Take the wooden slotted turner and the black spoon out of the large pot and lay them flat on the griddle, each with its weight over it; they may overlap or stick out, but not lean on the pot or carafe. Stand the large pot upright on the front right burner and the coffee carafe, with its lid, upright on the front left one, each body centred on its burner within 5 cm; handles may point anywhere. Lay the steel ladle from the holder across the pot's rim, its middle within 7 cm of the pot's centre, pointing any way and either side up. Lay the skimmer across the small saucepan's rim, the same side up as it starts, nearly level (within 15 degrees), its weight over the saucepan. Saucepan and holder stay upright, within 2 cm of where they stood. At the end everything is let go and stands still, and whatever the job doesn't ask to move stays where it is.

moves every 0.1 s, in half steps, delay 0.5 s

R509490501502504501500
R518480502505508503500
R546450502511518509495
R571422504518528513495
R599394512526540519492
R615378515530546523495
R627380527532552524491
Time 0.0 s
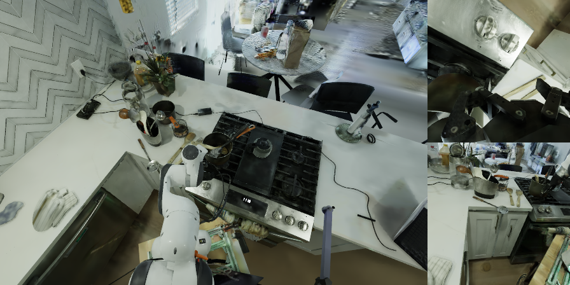C555 R472745378494596527401498486085e474650244

R631388539533554527494
R636406558533556527491
R637422575533556527495
R640442594531554526492
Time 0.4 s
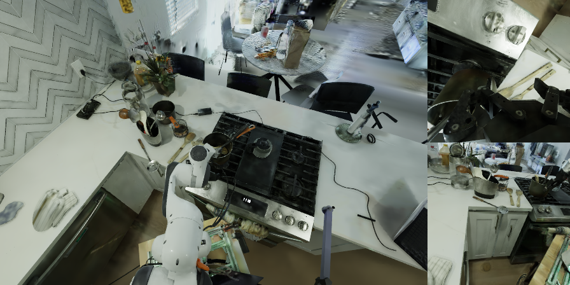C555 R482736380493593536400493499077e473652240

R643458607529554525495
R635474616526550523492
R626484620522546521500
R606490610519540519495
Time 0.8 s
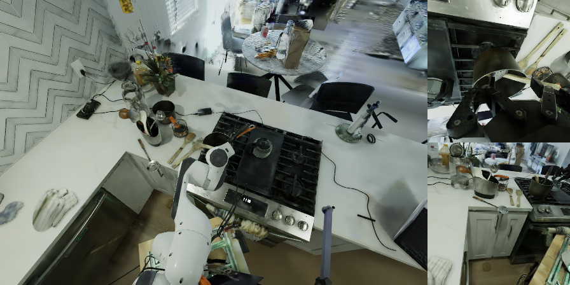C555 R502719385493584554405478522066e473654237

R592490599515534514500
R569490575510524511500
R551488555507518507500
R532488536505512503500
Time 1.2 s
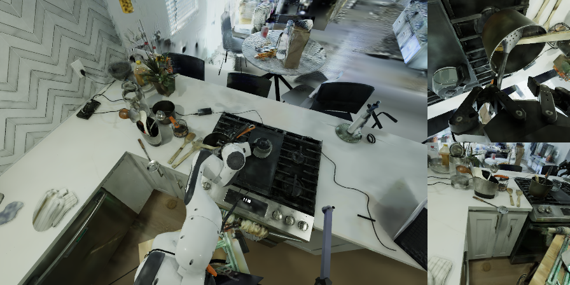C555 R522712398499573568417461540057e477650247

R521490523503508502500
R512490515
R510492511
R506492509
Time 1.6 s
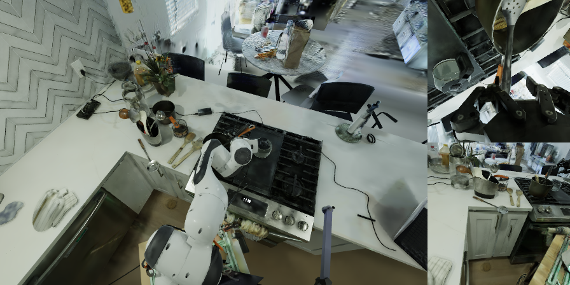C555 R534712410504568573428452549053e481647260

R506492509
R505494508
R503496507
R502498504
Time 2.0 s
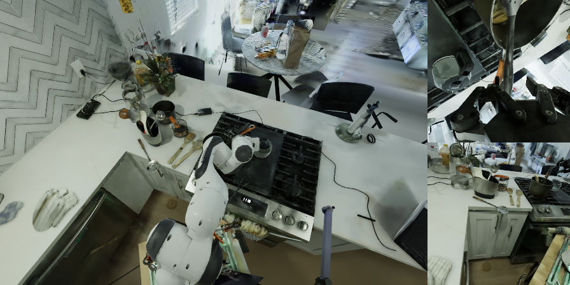C555 R536712412506567574429451551053e481646264

hold
hold
hold
hold
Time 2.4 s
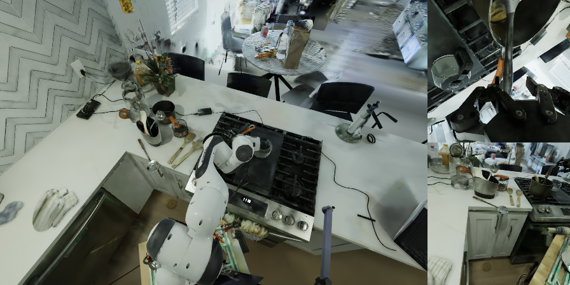C555 R537711413507567574430450551053e481646265

R500510507
R501520517
R505540538503498499500
R507554556
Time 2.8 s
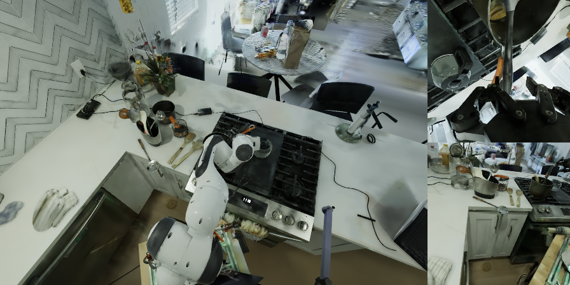C555 R537711413507567574431450552053e481646265

R509554557500496496500
R511546554497496493500
R511530542498496492500
R511520532498496492500
R510510518500498493500
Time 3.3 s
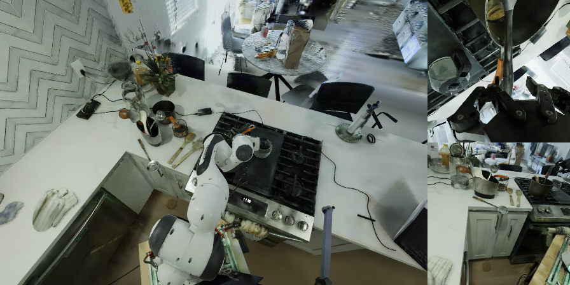C555 R537714416506566575433447551053e482646269

R508504510500496493500
R506500501500496496500
R506498499
R502498497
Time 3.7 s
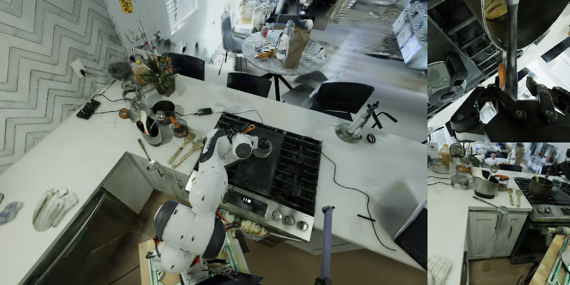C555 R537721424505566575433447551053e483646279

hold
hold
R497500498501496498460
R497500498500498500460
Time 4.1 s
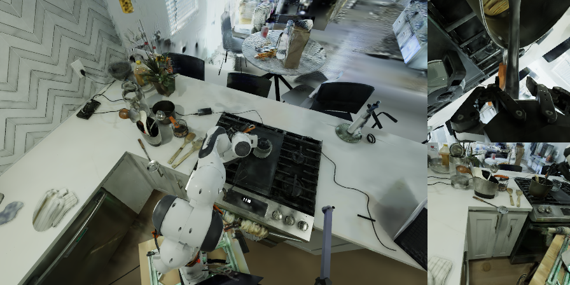C555 R538722426507566575432448552053e482646283

R497500498500498500460
R497500498502500501460
R497500498502500501470
R497500498501500503474
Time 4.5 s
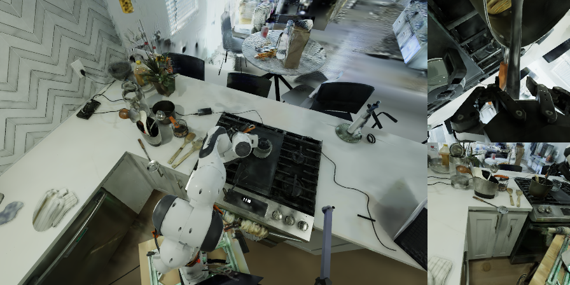C555 R539722426507566575431449551051e482646283

R497500498499500502474
R497500498500500500474
hold
hold
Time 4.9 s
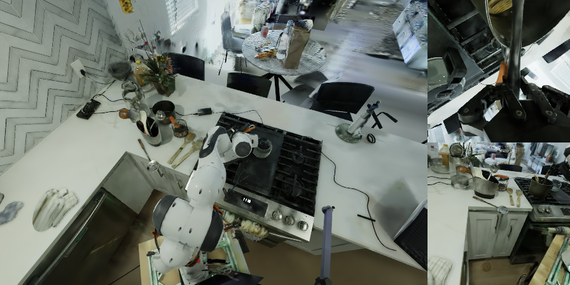C555 R539722425507566575430450551026e482646283

hold
hold
hold
hold
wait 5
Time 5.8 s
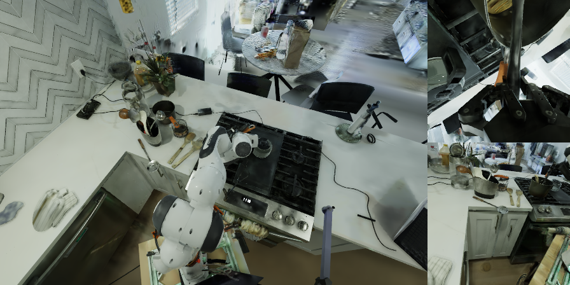C555 R538722426506566575430449550026e482646282

hold
hold
R503486502
R505470503
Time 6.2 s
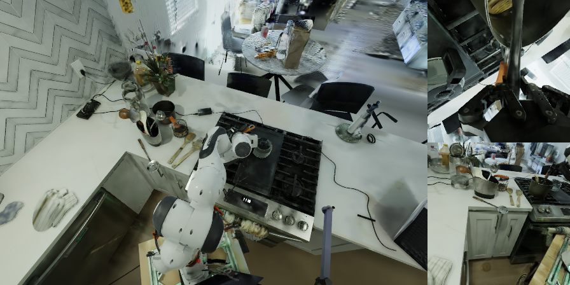C555 R538722425507566575430450550026e482646282

R512428507501500498490
R517390511504498498490
R531352507504500498490
R541330502501502498490
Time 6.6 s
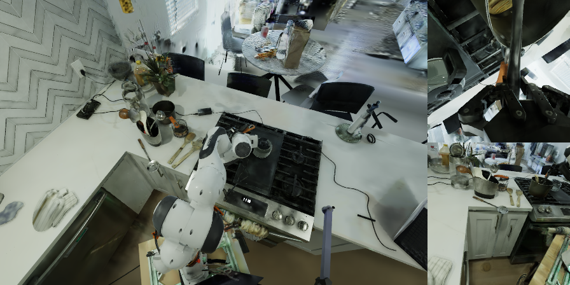C555 R538722425507566575430450551026e482646282

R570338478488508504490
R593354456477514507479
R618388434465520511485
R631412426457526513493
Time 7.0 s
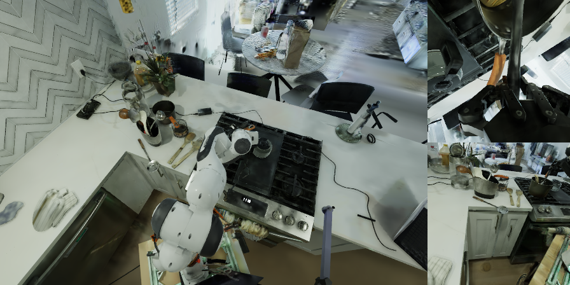C555 R539713426509565575429451551026e481646279

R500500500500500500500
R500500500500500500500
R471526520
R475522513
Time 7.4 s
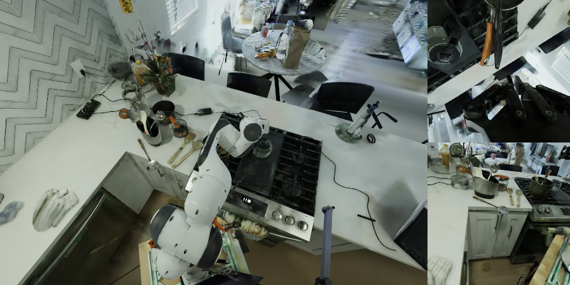C555 R548688421511568573432452555006e481645274

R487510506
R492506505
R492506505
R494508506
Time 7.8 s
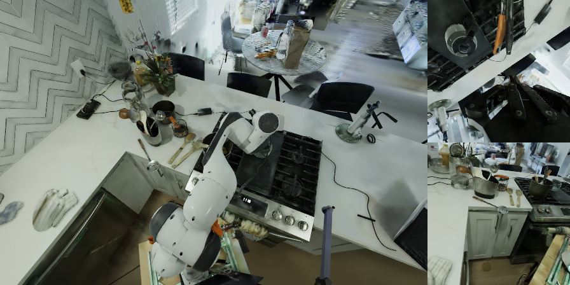C555 R557680414512573568437453562000e480645274

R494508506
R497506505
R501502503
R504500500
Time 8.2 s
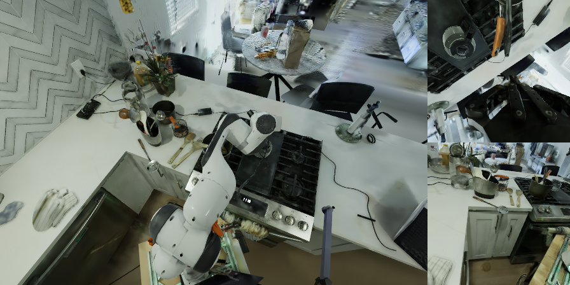C555 R556681415511572568436453561000e480645273

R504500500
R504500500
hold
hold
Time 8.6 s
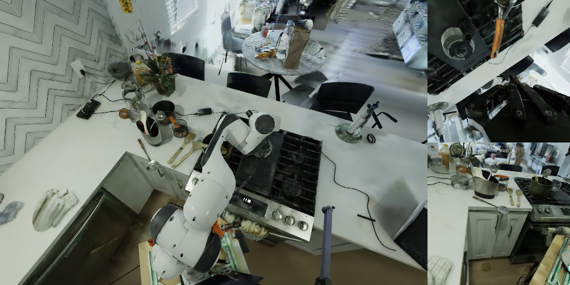C555 R554682415511572568436453560000e480645273

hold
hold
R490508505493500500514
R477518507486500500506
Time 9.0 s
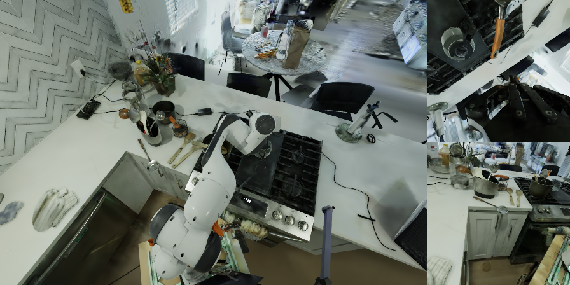C555 R555682415511572568436453560000e480645273

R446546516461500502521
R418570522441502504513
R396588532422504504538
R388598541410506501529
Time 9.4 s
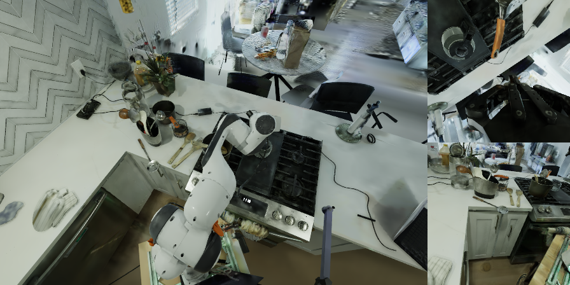C555 R555682415511572568435453560002e480645273

R393604544405508498540
R401604547405510493531
R420592545416510491535
R437580541428510491526
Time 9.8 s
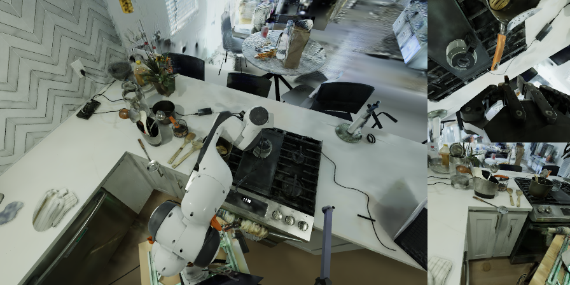C555 R545689416507583555433462564023e479645278

R459556531448510493522
R476538523462510497513
R494518513477510500500
R506506506487510502500
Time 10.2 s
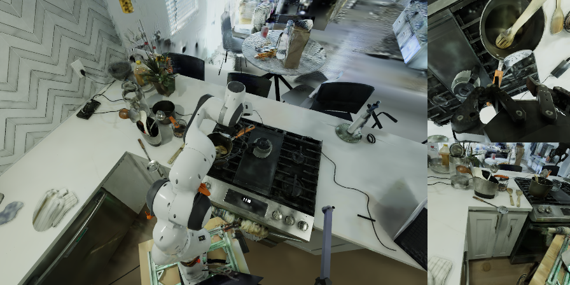C555 R525704420504599515432492572059e472649300

R506502501492510502500
R504500498495510504500
R502504497495508504500
R501506498495508504500
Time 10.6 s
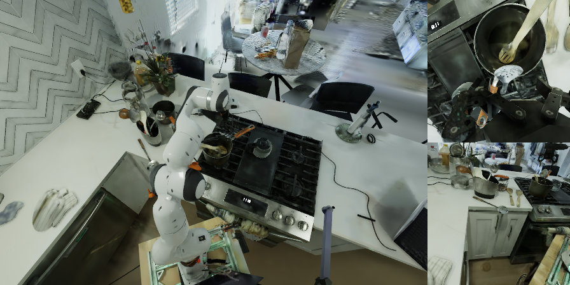C555 R516713425509599489432514572085e467658321

R500508500495508504500
R501508503496506502500
R501506503
hold
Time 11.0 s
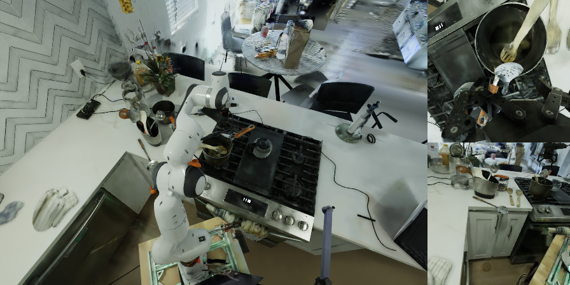C555 R516713425510599487432516572085e468661324

hold
R497496498
R498496496
R499498497
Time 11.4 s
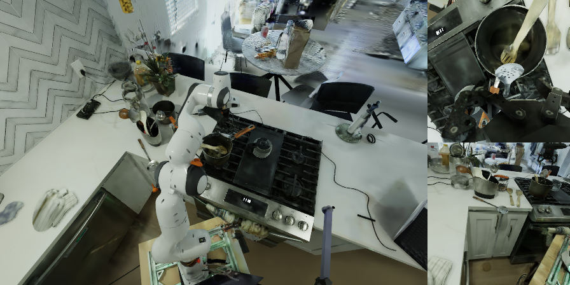C555 R517714425507598484434517574085e469662326

hold
hold
R501512494503500502500
R501526491
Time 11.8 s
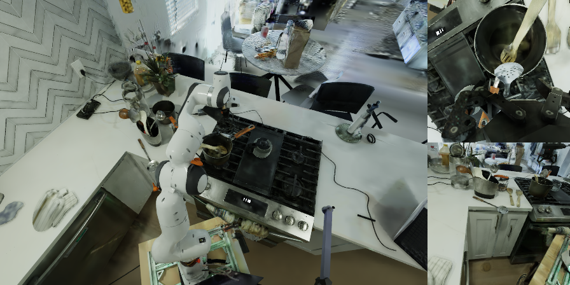C555 R517714426507598484435517574085e469663327

R504554486506500506500
R505578484507500507500
R502580482506498506500
R494572482506496506500
R489554484505496503500
R487540487505496503500
R489524488505496503500
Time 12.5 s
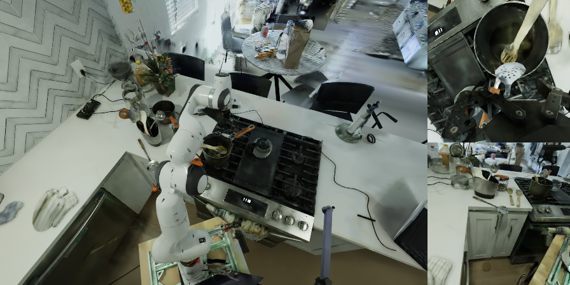C555 R518717425506599484435516574085e469663326

R491514492504496500500
R493508493504496500500
R493506496504496500500
R493504496504496500500
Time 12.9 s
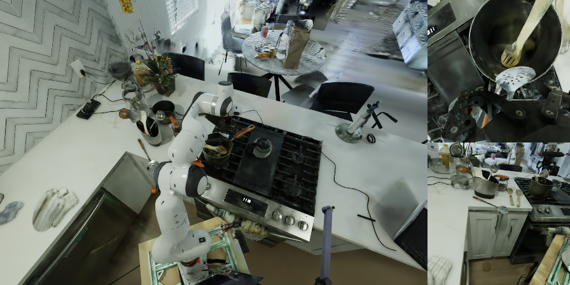C555 R519727424504599484436515575085e469661325

R495506497504496500500
R496504495
R499504494
R501502494
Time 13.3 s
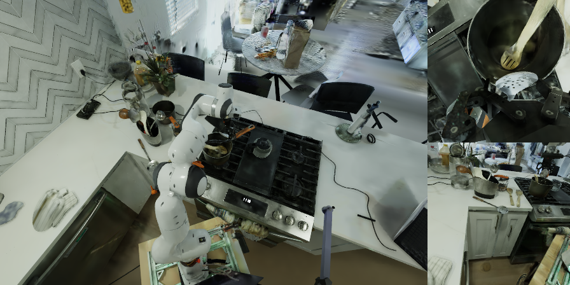C555 R519729423504599484436514575085e468660323

R505502496
R506500499
R506500499
R504500500
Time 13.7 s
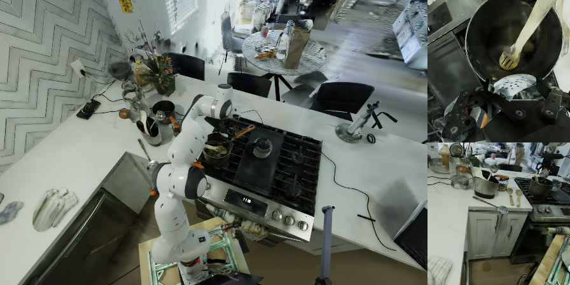C555 R518729423503599486435512575085e468659322

hold
hold
hold
hold
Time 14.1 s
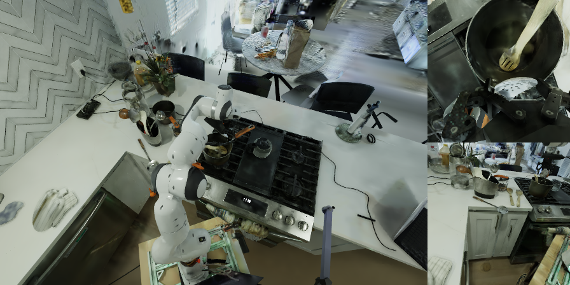C555 R517730422503599487434512575085e468658321

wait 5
R501500503501500498460
R501500503501500498460
R502500501500500500460
R500500500500500500460
R501500498500500500460
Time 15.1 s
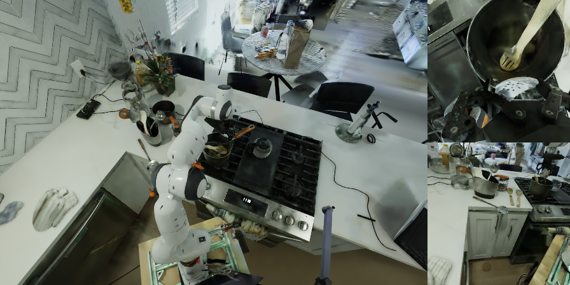C555 R518730422503599486434512574085e468658321

R501500498500500500460
R501500498500500500460
hold
hold
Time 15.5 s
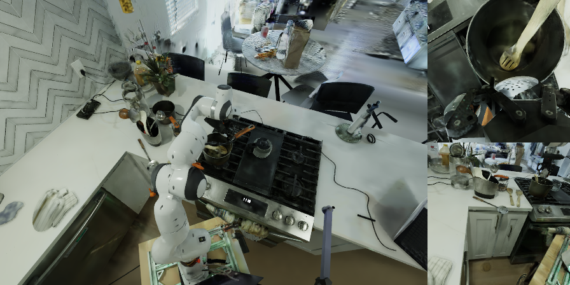C555 R518730423504599487434513574069e468658321

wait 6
R493488496
R486476492
R468444480
R450414467
R445398459504502498490
R450392459509504494490
R472406469523504481490
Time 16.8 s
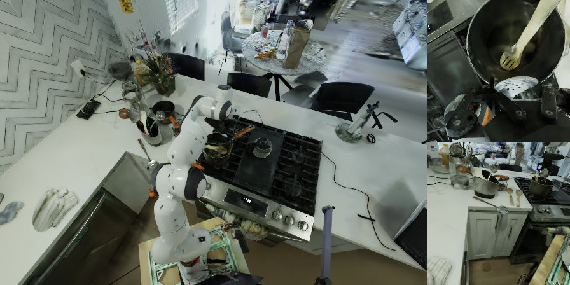C555 R518729423504599487434513574069e468658321

R491426473536502473490
R507442481551500463490
R511450483559496459490
R516462470559498461490
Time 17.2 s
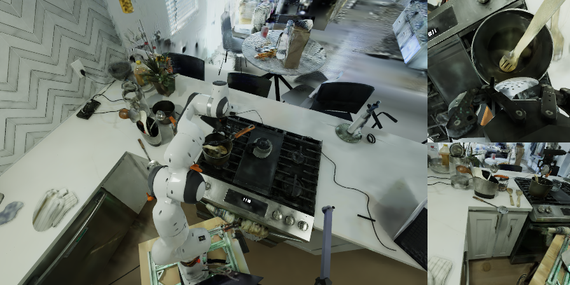C555 R513720420507599488432513572069e467655315

R522470457557498465490
R547490428547506473490
R572504403540514480490
R595520380531522488490
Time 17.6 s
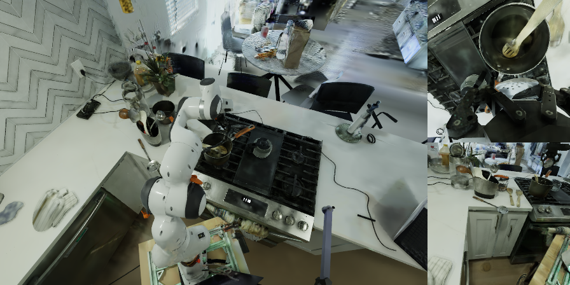C555 R516707420526596505434514574069e469648300

R611526371524528491490
R614536369521530492490
R615540371521530492490
R607564380519528493490
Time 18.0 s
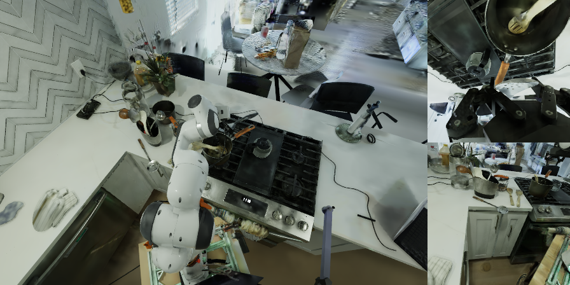C555 R523703416546584528436510576069e475645278

R602582389518528494490
R580614413514522497490
R563636433513518498490
R541652457510514499490
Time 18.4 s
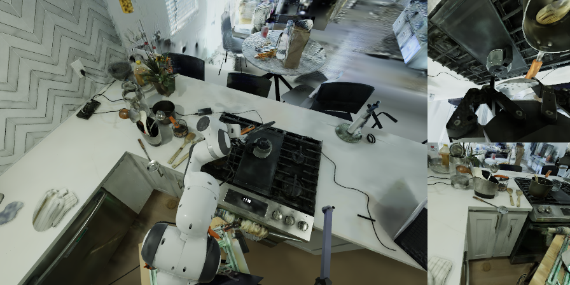C555 R540709398555578530445506584069e479646263

R530660474507512500490
R526648488504510500490
R529634495503510499490
R532602501503510499490
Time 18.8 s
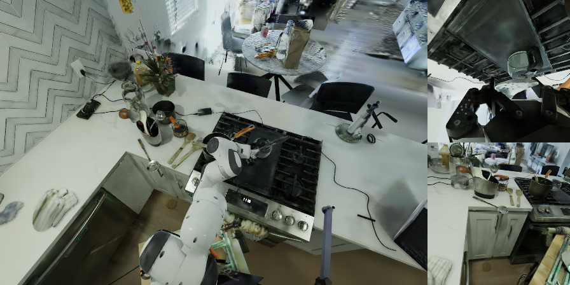C555 R554724383560574529454503589069e477647257

R536576503503510499490
R538546507504508498490
R540524511505508496490
R540510511505508496490
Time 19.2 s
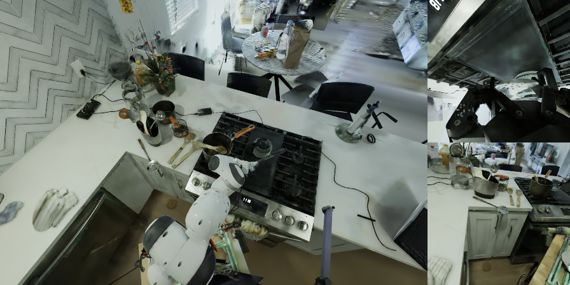C555 R555748378561574530455501589069e477645266

R540504508505508496490
R538498507505508496490
R536496506506508499490
R535492505506508499490
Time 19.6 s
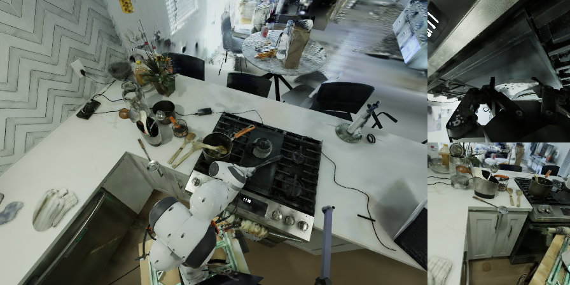C555 R554762377560575529456501590069e478645278

R535490505504508498490
R535488505504508498490
R535488505504508498490
R530490505504506498490
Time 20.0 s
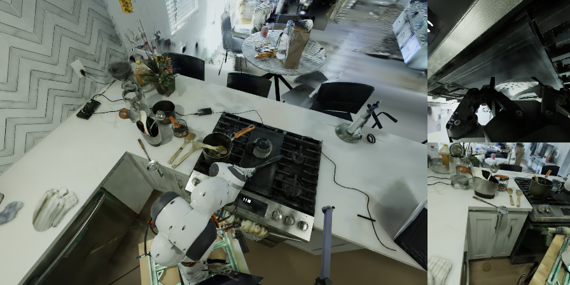C555 R555765377560574528456501590069e478645282

R520492505
R509496505
R502498504
R496498502
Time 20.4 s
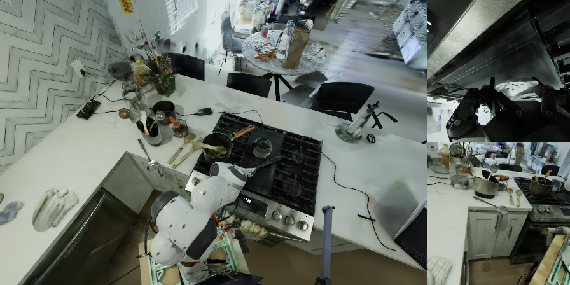C555 R556765377561574528457501590069e478645283

R497498501
hold
hold
hold
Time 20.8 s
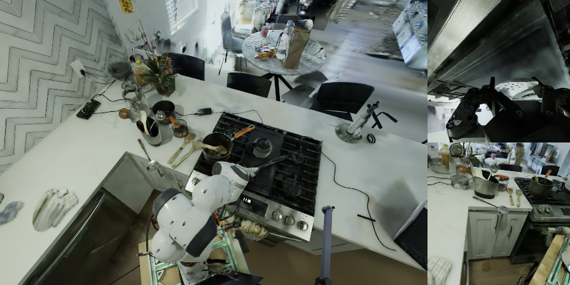C555 R560764378562574528459500591069e478646284

hold
hold
hold
hold
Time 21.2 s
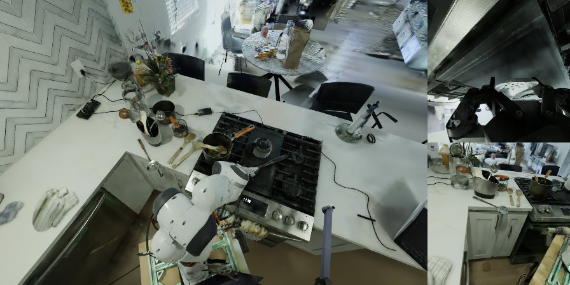C555 R559764378562573528459500591069e478646285

R498498499500500500517
R498498499500500500517
R498498499500500500517
R498498499500500500510
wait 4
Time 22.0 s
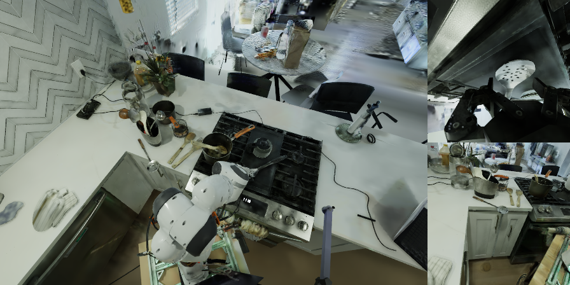C555 R559764378562573528459500591079e478646285

R498502496
R498502496
R498502496
R498502496
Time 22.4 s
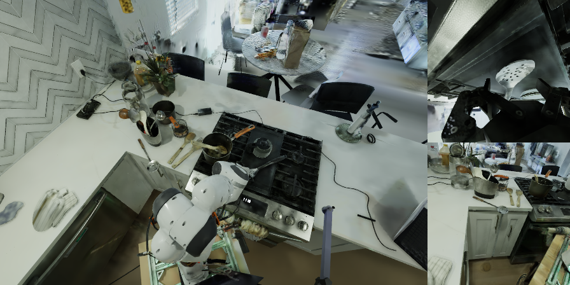C555 R559764378562573528459500591085e478646284

R498502496
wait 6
R497486498
R491472495
R472436488499500506500
R453404480496502514500
R436386474490502527495
R429404470490498531495
R406400465485496547500
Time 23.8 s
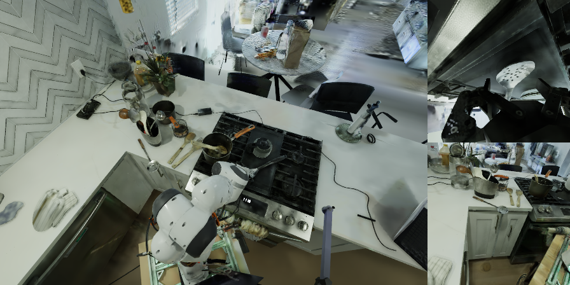C555 R559763378562573528459500591085e478645282

R384398471480498563500
R364384484476498577500
R354384523474498583491
R353392555473498585491
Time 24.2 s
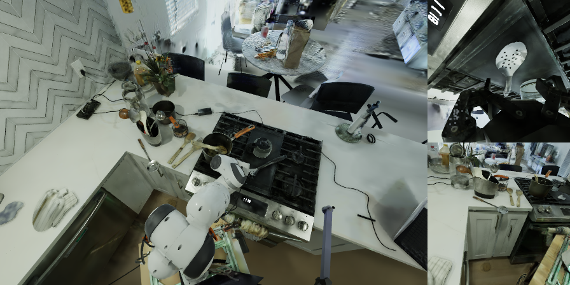C555 R555750377558578524462500592082e476645269

R359416591471498585489
R370434619467500583500
R380452644466502578493
R390462662466502571500
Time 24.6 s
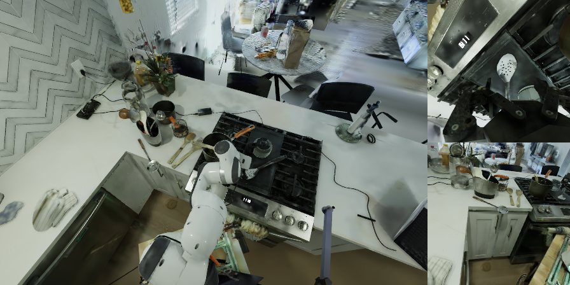C555 R539735370531594514464498593079e478648253

R400470669467502562493
R407478668467500553500
R426490654472498541495
R443500634476496532500
